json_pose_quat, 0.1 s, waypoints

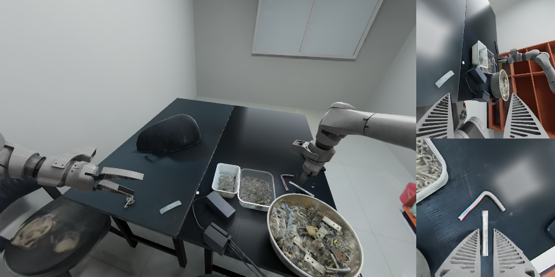R 566 -415 42, 9 -3 -100, 69 -72 9, 25. L 407 262 218, 13 -87 -48, -17 -50 85, 119. Base. Camera 52 23 669, 81 0 -59, 0 -100 0
{"right": {"position": [0.566, -0.415, 0.042], "rotation": [0.032, 0.927, 0.371, 0.034], "gripper": 0.025}, "left": {"position": [0.407, 0.262, 0.218], "rotation": [0.499, 0.860, -0.042, 0.099], "gripper": 0.119}, "base": [0.000, 0.000, 0.000]}

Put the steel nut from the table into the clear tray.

{"right": {"position": [0.568, -0.425, 0.037], "rotation": [0.027, 0.927, 0.374, 0.032], "gripper": 0.027}, "left": {"position": [0.407, 0.262, 0.217], "rotation": [0.498, 0.860, -0.045, 0.100]}}
